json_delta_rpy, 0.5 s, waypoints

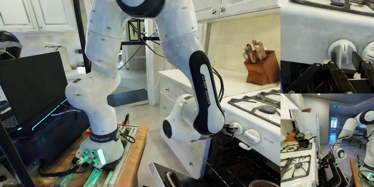R 547 162 -58, 81 52 -26, 57 -81 16, 30. Camera 294 -442 350, -25 89 -38, 97 25 -6

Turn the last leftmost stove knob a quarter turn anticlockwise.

{"arm": {"position": {"x": 3.6, "y": 1.2, "z": -4.1}, "rotation": {"roll": 0.6, "pitch": 2.2, "yaw": -1.0}, "grip": 0.00}}
